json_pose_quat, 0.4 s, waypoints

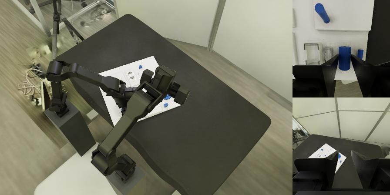R 332 -206 389, 81 21 -55, 22 -97 -5, 34. L 243 -21 42, 18 -10 -98, -39 -92 2, 28. Camera -127 -505 1178, 37 35 -86, 68 -73 0
{"right": {"position": [0.332, -0.206, 0.389], "rotation": [0.074, -0.876, -0.088, -0.468], "gripper": 0.034}, "left": {"position": [0.243, -0.021, 0.042], "rotation": [0.029, 0.975, -0.195, 0.100], "gripper": 0.028}}

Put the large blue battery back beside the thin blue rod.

{"left": {"position": [0.242, -0.020, 0.036], "rotation": [0.030, 0.975, -0.194, 0.100], "gripper": 0.000}}
